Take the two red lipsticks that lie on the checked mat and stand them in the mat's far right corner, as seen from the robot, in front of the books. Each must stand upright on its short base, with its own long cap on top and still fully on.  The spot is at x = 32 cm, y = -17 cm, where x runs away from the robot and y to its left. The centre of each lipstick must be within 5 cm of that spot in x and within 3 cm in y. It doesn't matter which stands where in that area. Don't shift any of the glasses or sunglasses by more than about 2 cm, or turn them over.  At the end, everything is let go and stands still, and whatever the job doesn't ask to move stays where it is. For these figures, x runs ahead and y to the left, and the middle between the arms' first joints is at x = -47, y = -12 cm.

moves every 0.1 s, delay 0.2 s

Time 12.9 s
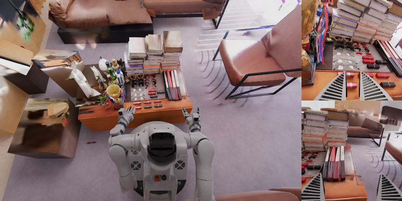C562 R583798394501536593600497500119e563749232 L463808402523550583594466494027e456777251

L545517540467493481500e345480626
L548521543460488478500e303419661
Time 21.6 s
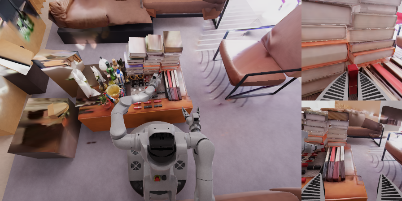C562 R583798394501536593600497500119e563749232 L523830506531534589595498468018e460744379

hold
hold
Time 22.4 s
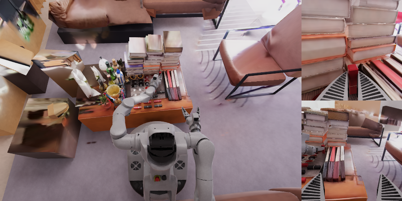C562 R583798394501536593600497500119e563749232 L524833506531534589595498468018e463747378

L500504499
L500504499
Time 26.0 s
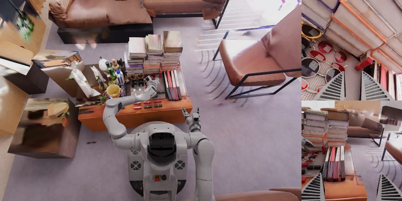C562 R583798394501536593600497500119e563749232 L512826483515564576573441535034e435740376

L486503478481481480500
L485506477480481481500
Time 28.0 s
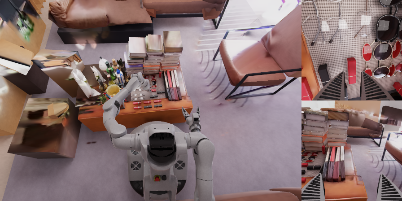C562 R583798394501536593600497500119e563749232 L500836460532592524490478597034e428743372

hold
L500503502
L500508503
L499513503
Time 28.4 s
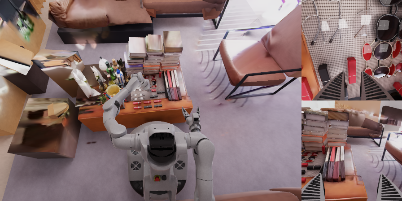C562 R583798394501536593600497500119e563749232 L501836460532592524491478597034e428743372

L499516500
L499516498e506514496
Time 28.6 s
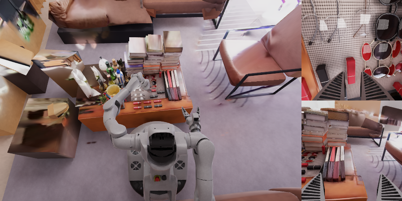C562 R583798394501536593600497500119e563749232 L501837461533591524491478597034e429743372

L499514499e506515496
L501514496
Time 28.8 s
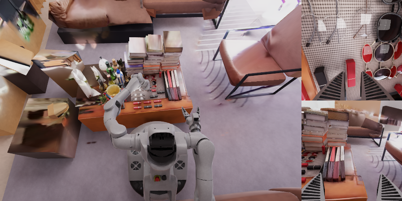C562 R583798394501536593600497500119e563749232 L501839462533591524490478597034e430744372

L500511496
L498506500
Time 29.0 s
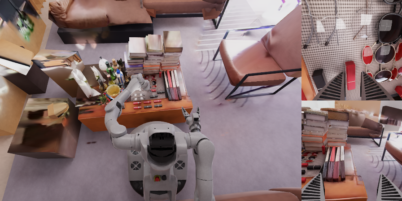C562 R583798394501536593600497500119e563749232 L501842462533591524490478597034e431747371

L497503501
L498502501
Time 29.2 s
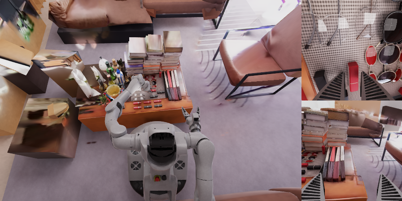C562 R583798394501536593600497500119e563749232 L501843461533592523491478597034e431748371

L498502501
L498502501
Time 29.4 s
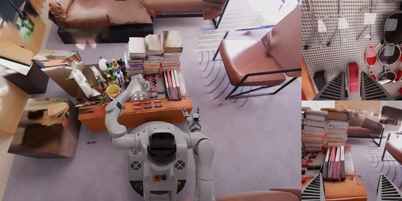C562 R583798394501536593600497500119e563749232 L501843461533592523491478597034e431748371

L497502501
L498501500
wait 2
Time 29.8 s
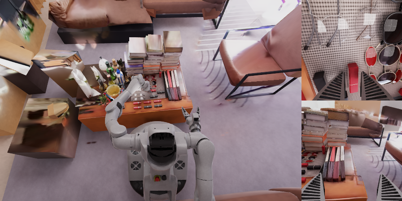C562 R583798394501536593600497500119e563749232 L501844461533592524491478597034e431748371

hold
L499500500500500500494
L499500500500500500494
L500500500500500500488
L500500500500500500488
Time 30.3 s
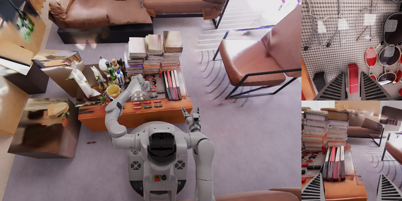C562 R583798394501536593600497500119e563749232 L501844461532592524491478597030e431748371

L500500500500500500488
L500500500500500500490
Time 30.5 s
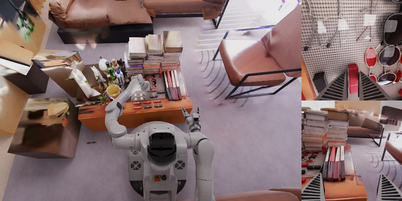C562 R583798394501536593600497500119e563749232 L501844461532592524491478597021e431748371

L500500500500500500494
L500500500500500500494
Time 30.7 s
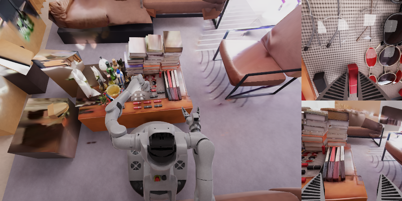C562 R583798394501536593600497500119e563749232 L501844461532592524491478597018e431748371

L500500500500500500494
L500500500500500500504
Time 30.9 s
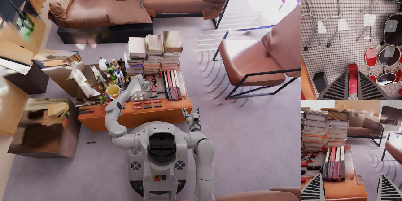C562 R583798394501536593600497500119e563749232 L501844461532592524491478597018e431748371

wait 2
L500484500503502502500
L499468501506504504500
L498453506515510510500
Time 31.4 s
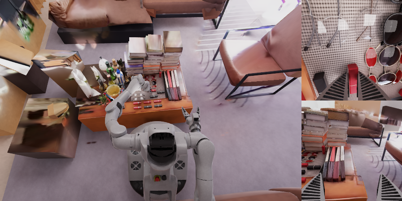C562 R583798394501536593600497500119e563749232 L501843461532592524491478597018e430747371

L500445509522516515500
L505449510524519518500
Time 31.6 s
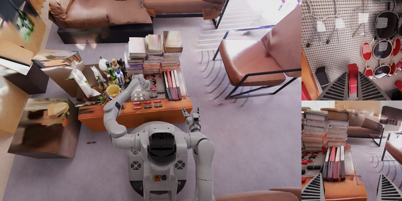C562 R583798394501536593600497500119e563749232 L501836461529591529497471596018e428745371

L506454513524519518500
L509461515524520518500
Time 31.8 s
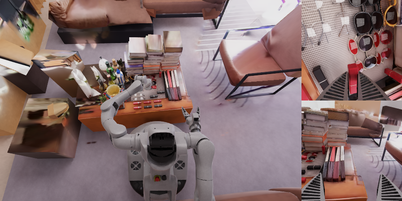C562 R583798394501536593600497500119e563749232 L502826463522589540514457589018e425740371

L510466515523520519500e501470509
L513472515522521519500e506468511
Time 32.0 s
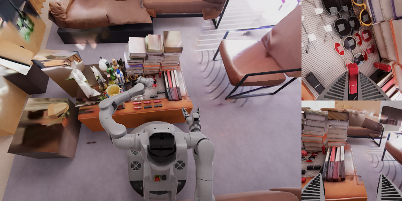C562 R583798394501536593600497500119e563749232 L503818465517584552533446577018e424736372

L513467522523521519500
L515474522522521520500
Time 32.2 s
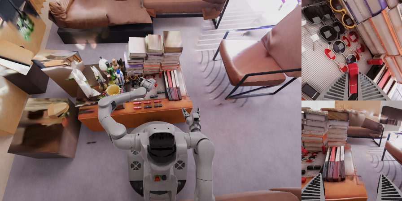C562 R583798394501536593600497500119e563749232 L505815467514578562552442562018e424732374

L517483520521521521500
L518491520520521521500e518486510
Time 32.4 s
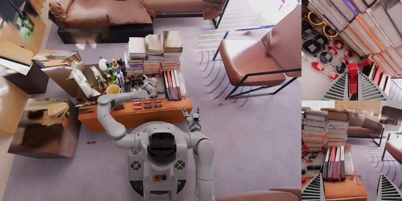C562 R583798394501536593600497500119e563749232 L507809471513569572569442544018e426727376

L518496521520520521500e520488510
L520498526521520522500
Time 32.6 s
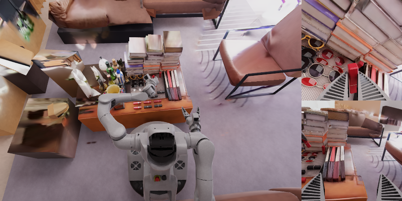C562 R583798394501536593600497500119e563749232 L510808475514560579583449524018e428725377

L522507526520521523500
L522527526517520522500
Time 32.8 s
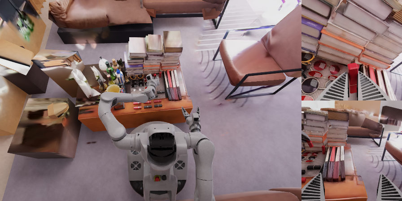C562 R583798394501536593600497500119e563749232 L514807480517551585592461505018e432724379

L522539528517518522500
L517548520511512516500
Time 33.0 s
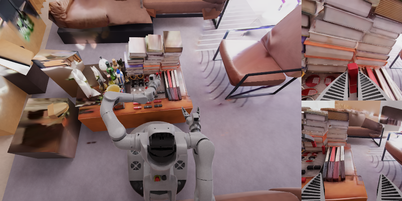C562 R583798394501536593600497500119e563749232 L518810485523542588596477486018e438726381

L515550513506508509500e532544493
L509539508503504504500e521537491
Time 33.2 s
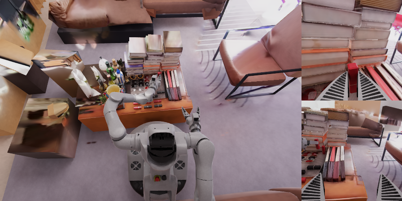C562 R583798394501536593600497500119e563749232 L521818491527536589596494473018e445732382

L502536502
L503519500
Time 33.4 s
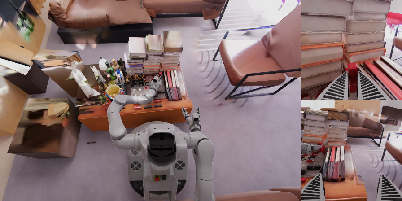C562 R583798394501536593600497500119e563749232 L523826494530534589595500469018e451739381

L503506499
hold
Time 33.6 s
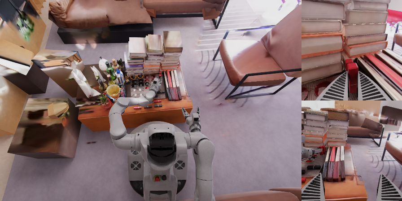C562 R583798394501536593600497500119e563749232 L523832495530534589595501468018e454744379

hold
hold
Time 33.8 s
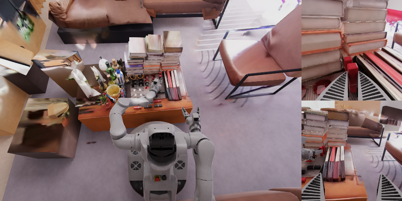C562 R583798394501536593600497500119e563749232 L524833494530534589595501468018e455745379

L501501500
L500504500
L500504500
L501502501
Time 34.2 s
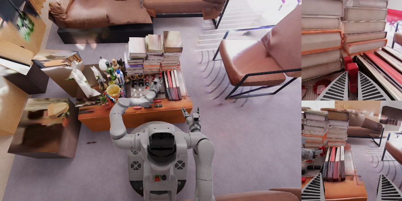C562 R583798394501536593600497500119e563749232 L524834494530534589595501468018e455745379

L501502501
L501502500
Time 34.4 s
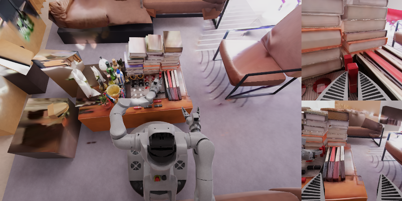C562 R583798394501536593600497500119e563749232 L524835494530535589595501468018e456746378

L500502500
L500503500
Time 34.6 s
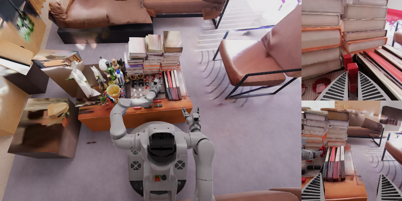C562 R583798394501536593600497500119e563749232 L524835495530534589595501468018e456746378

L500500500
hold
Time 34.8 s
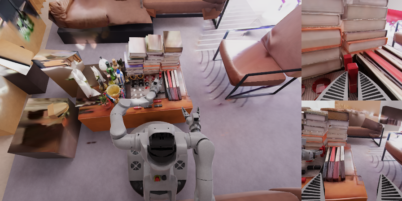C562 R583798394501536593600497500119e563749232 L524835495530534589595501468018e456746378

hold
L498500502
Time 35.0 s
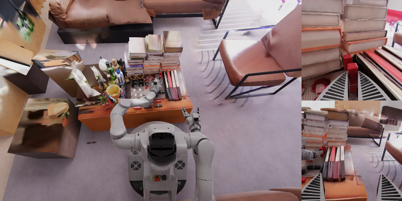C562 R583798394501536593600497500119e563749232 L525835495530534589595500468018e457747378

L497500502500500500522
L498501501500500500522
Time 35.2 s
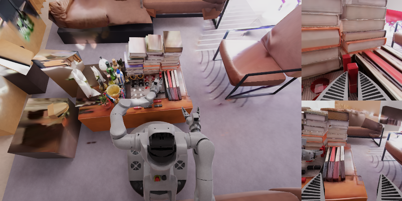C562 R583798394501536593600497500119e563749232 L525835494530534589595500468018e457747378

L498501501500499500515
hold
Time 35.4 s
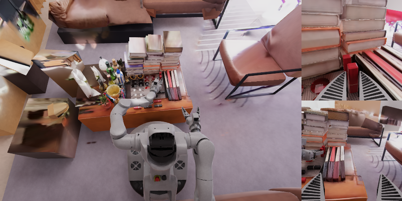C562 R583798394501536593600497500119e563749232 L525835495530534589595500468030e457747378

hold
hold
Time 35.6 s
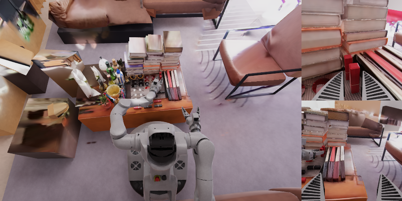C562 R583798394501536593600497500119e563749232 L524835495530534589595501468038e457747378

hold
L499496493
L496493487
L492483482
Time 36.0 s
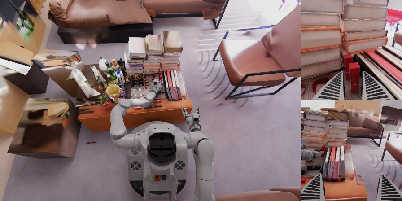C562 R583798394501536593600497500119e563749232 L524835494530534589595500468039e456746378

L489475478
L489470478
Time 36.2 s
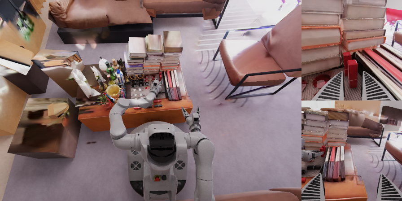C562 R583798394501536593600497500119e563749232 L524834490529535589595500469039e453745379

L489468480
L492472486
